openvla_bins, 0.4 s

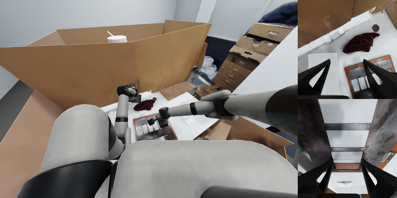R 112 212 716, 12 66 74, -28 -70 66, 73. L -127 12 700, 0 25 97, 100 0 0, 89. Base. Camera 693, -1 -69 -72

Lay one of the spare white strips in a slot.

125 127 127 128 128 128 195 128 128 128 128 128 128 252 128 128 128
